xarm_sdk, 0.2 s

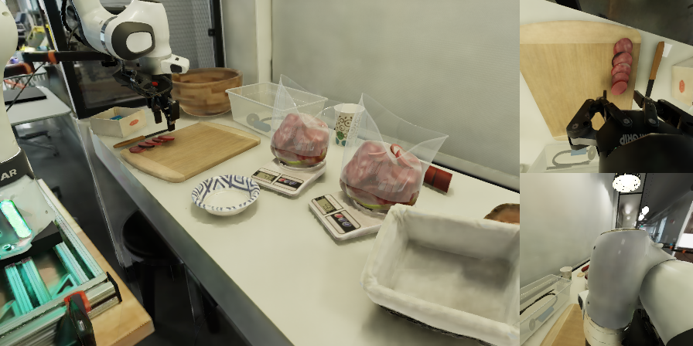R 444 254 75, 4 14 -99, -8 99 14, 66. Camera 1 -667 416, 59 66 -47, 73 -68 -3
arm.set_servo_cartesian([444.3, 254.3, 75.4, 171.9, 2.7, -175.9])
arm.set_gripper_position(629)

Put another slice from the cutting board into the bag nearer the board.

arm.set_servo_cartesian([446.4, 256.9, 67.1, 172.9, 2.2, -175.9])
arm.set_gripper_position(626)
